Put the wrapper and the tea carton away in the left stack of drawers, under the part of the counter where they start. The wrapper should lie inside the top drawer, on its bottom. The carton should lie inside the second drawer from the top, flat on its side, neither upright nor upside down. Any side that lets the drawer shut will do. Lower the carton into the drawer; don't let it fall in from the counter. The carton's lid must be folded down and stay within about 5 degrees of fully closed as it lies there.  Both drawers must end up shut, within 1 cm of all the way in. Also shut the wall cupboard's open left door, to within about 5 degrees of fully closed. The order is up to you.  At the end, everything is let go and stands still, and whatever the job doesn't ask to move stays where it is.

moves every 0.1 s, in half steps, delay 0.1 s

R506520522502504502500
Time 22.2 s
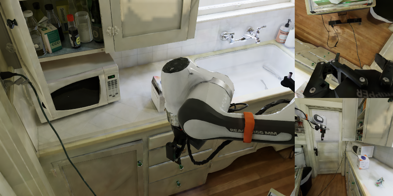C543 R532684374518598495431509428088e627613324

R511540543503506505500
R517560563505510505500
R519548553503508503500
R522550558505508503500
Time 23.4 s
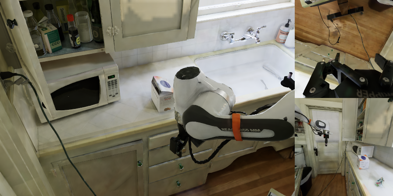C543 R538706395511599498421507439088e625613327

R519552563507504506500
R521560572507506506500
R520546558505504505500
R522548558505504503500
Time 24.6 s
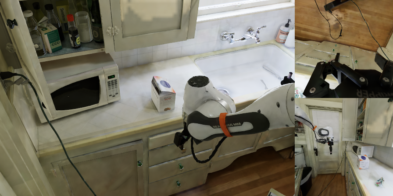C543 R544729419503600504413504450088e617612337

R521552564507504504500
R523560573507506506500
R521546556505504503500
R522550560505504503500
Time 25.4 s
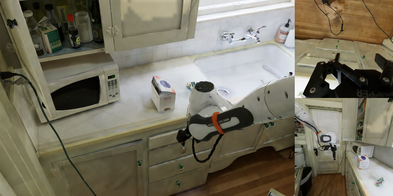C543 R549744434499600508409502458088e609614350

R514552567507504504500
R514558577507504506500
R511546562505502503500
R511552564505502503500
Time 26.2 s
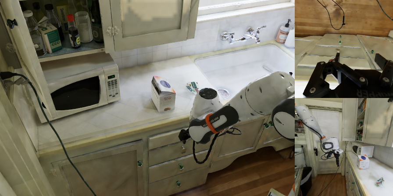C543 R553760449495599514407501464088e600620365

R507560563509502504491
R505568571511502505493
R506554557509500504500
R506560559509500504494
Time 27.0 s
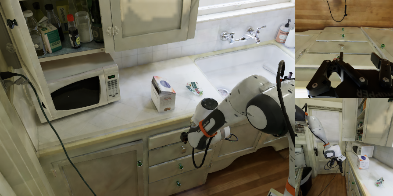C543 R556778463492597524405501467073e592631380

R497544544509498504493
R495536542507498504494
R498532538507498504500
R497526534507498504500
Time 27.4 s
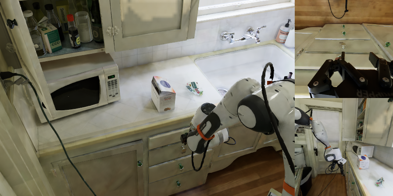C543 R556785467492596527405501468066e590637386

R498522530505498503500
R498518526505498503500
R496516526505498503500
R499514524505498503500
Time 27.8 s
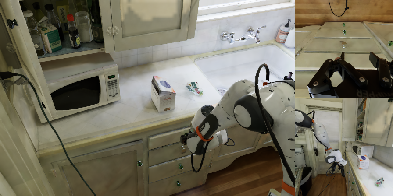C543 R556788469491595529405500468066e589640389

R499514524
R498510520
R498504518
R497500514
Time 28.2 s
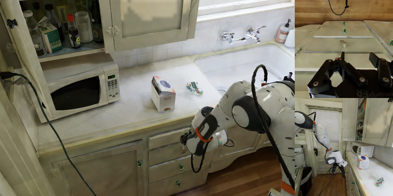C543 R556790470490595529405500468066e589642391

R497498512
R497498512
R497498512
R500498510
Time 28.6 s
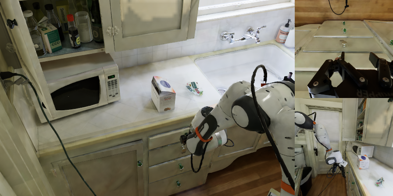C543 R556790471490595530405500468066e589642391

R501500506
hold
hold
hold
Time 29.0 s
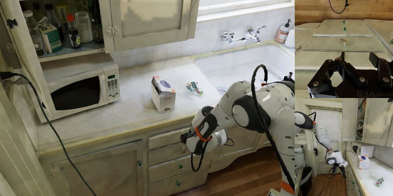C543 R556790472489595530405500467066e589643392

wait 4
R502528509504500501500
R503556515508500502500
R506576520508500502500
R507596524508500502500
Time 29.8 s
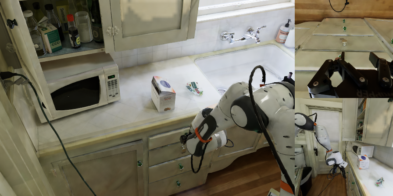C543 R556794473489594533405500467066e588647394

R506602530509500504500
R503596533509500504500
R503596535511500505500
R501596535511500505500
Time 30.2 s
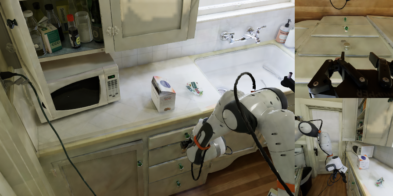C543 R558808476488592537405500468066e586659401

R499592534511498505500
R497594534511498505500
R497596534511498505500
R497592534509498504500
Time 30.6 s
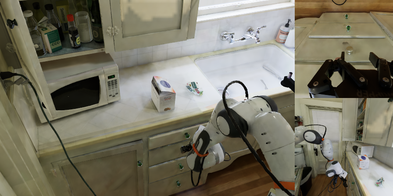C543 R559821480486590542405500469066e586674406

R495592540509496504500
R492592545511496505500
R490576545509496504500
R482566555507496504500
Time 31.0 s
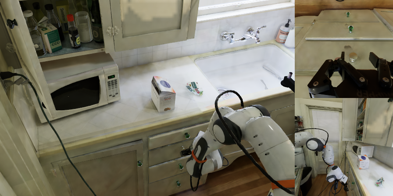C543 R560834484486588545405500469066e586688409

R473554568505496503500
R471540567503496503500
R473534560
R478526544
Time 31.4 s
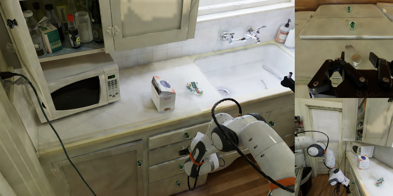C543 R558840492485587548405500470066e586698410

R483520533
R486516519
R489512512
R491510504498494498460
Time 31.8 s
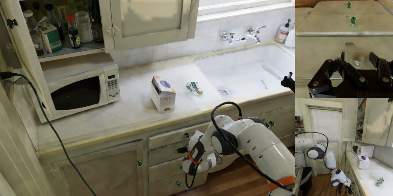C543 R556842496484586548405500470066e587702410

R491508502497494497460
R492506500497496497460
R494504499497496497460
R496502499498496500460
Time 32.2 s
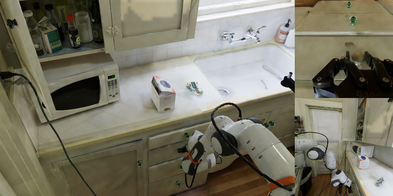C543 R556843497484586548405500468035e587703410

R498502500498498500465
R500500500500500500468
R500500500500500500468
R500500500500500500468
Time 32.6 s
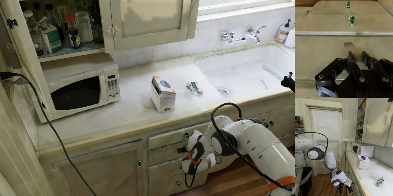C543 R555843496484586548405500468032e587702410

hold
R502500490
R506500481496500499490
R508500471
R512500462493500496490
R523500433489500495490
R531500404483500494490
R540500382481500494490
R545500367477500493490
R547500357475498491490
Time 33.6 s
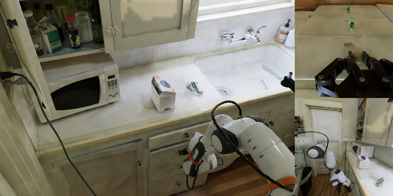C543 R558843489485588544405500468032e587698410

R548500355475500491490
R551500351475500491490
R551500351475500491490
R550500353475500491490
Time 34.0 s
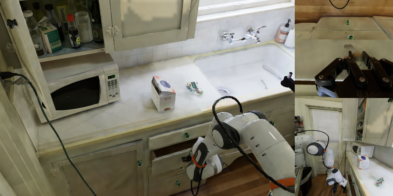C543 R563843475487592537405500468032e587692410

R551498351475500491490
R551498351475500491490
R550498353475500491490
R550498353475500491490
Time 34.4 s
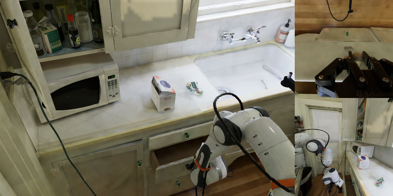C543 R567843461490595530405500468032e586686409

R547498359477500493490
R544498370479500493490
R539496386481500494490
R534496399483500494490
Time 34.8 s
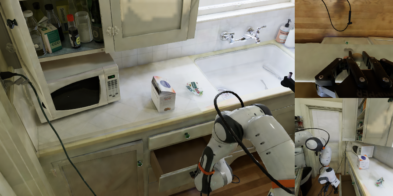C543 R572843448492597522405500468032e587683409

R529496412485500495490
R527496422487500495490
R524496429489500495490
R522496435489500495490
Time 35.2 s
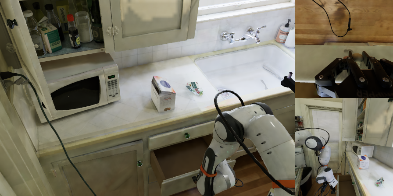C543 R574843441494598518406500467032e587681409

R521496439490502498490
R519496441490502498490
R519496443490502498490
R518496447490502498490
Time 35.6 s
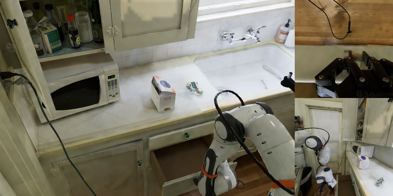C543 R575843438494598517406500467032e587680409

R517496449492502498490
R516496454492502498522
R513496458492502498522
R513496460492502498522
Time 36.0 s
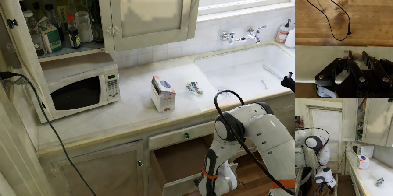C543 R576844435495599515406500467039e587680409

R511494470496502499515
R510490482498502500506
R508490490
R505488497
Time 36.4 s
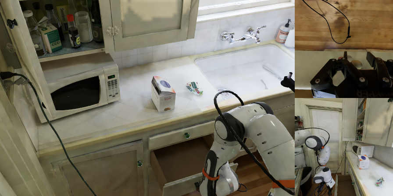C543 R577845431496599512406500467054e587680409

R502488502
R501488504
R499490504
R500494502
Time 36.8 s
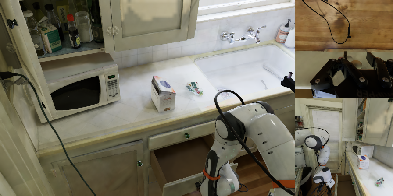C543 R577843432495599513406500467054e587679409

hold
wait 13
R502456498
R503408497498500498500
R501364496
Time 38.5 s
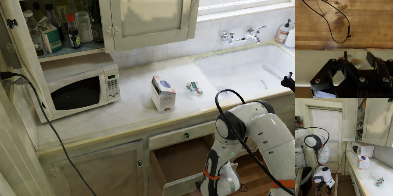C543 R577840432495599514405500468054e587674407

R499330494495502497500
R486320507495510497500
R475322519497516497500
R464332535500522498500
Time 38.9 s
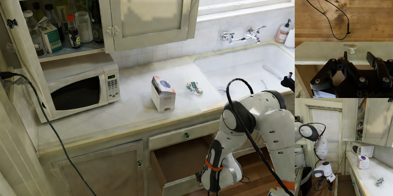C543 R574819437495599515404499470054e589657400

R456344544502526498500
R451352549502528498500
R446358550502530498500
R445362554504530499500
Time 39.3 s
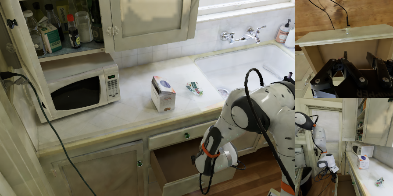C543 R567798446497598519401501483054e587640387

R440364559504530499500
R437368562507524497500
R437372566509520496500
R434376570517510487500
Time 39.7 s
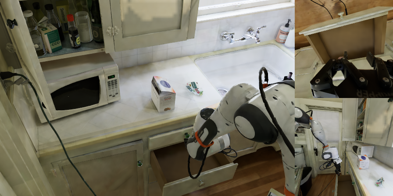C543 R559777457501597526400502496054e583631372

R435380574523502480500
R438394570529492471500
R442408567532486468500
R449424565532482464495
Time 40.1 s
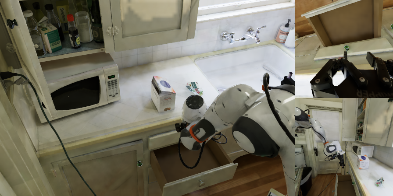C543 R549759468509591539401512494054e577629361

R457438568533480462495
R461446567533478460500
R463450566536476459500
R464454564536474459500
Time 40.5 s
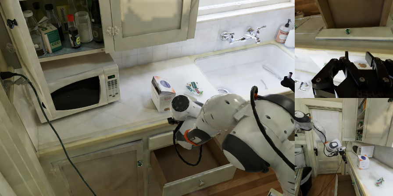C543 R543750475517582555406530486049e568633353

R462454561536474459500
R460456561536472459500
R460456561535470461500
R461456559537470461495
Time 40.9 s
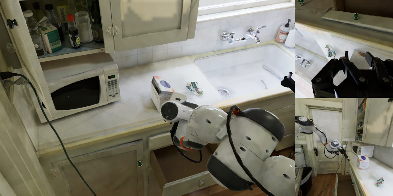C543 R538743482522568570415549480049e558642346

R461456559537470461495
R459456557538470459495
R457456556538470459500
R457456556538470459500
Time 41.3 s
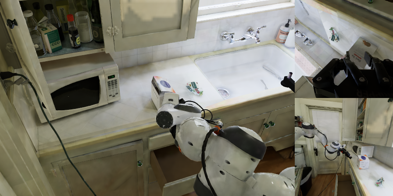C543 R533736489521552583428566477043e549654340

R458458554538470459500
R458458554538470459500
R456458554538468459500
R464474541529478469500
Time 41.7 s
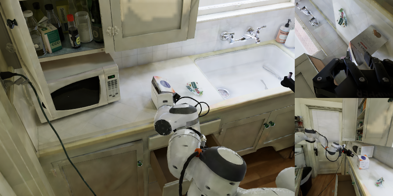C543 R528729496516535592444580479043e542669336

R476488527521486480500
R483500515511492488500
R488502510506496493500
R490500506503498495500
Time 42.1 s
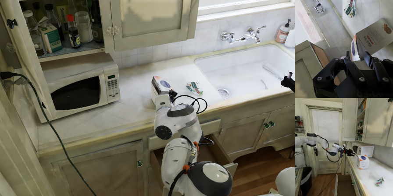C543 R526727499513526596451586483043e539680335

R493500505
R495502505
R497504503
R499504504
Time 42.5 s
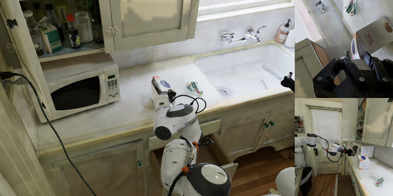C543 R525727499512525596453586483043e539681335

R501504504
R503502503
R503502503
R503500503
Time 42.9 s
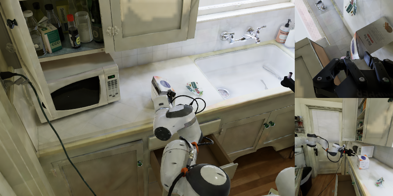C543 R525727499512525596453587483043e539682335

hold
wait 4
R494506511
R487510524500504502500
R482514537
